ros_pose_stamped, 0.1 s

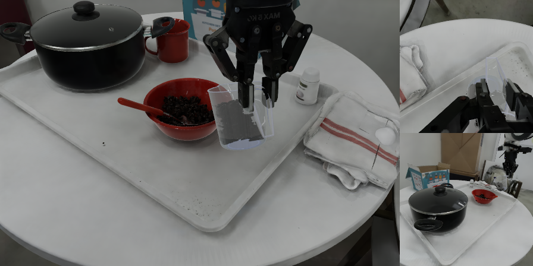R 577 -259 170, -10 -21 -97, -92 40 1, 25. Camera 275 -475 418, 52 56 -64, 73 -68 0
pose: {position: {x: 0.5768, y: -0.2590, z: 0.1701}, orientation: {x: 0.545, y: -0.831, z: 0.058, w: 0.100}}
gripper: {position: 0.0251}

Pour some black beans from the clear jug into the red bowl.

pose: {position: {x: 0.5590, y: -0.2581, z: 0.1545}, orientation: {x: 0.484, y: -0.875, z: 0.010, w: 0.019}}
gripper: {position: 0.0001}
